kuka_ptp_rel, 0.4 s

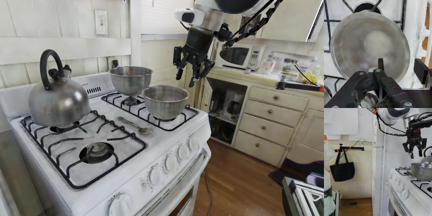R joints -22 -11 5 -127 0 130 -90, 532 -161 178, 24 -8 -97, -92 29 -25, 50. Camera 400 379 330, 33 -84 -42, -92 -38 4

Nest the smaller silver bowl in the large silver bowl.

PTP_REL {A1 0.15, A2 -2.32, A3 -0.03, A4 -2.33, A5 0.87, A6 0.21, A7 -1.00}
GRIP(50.1)
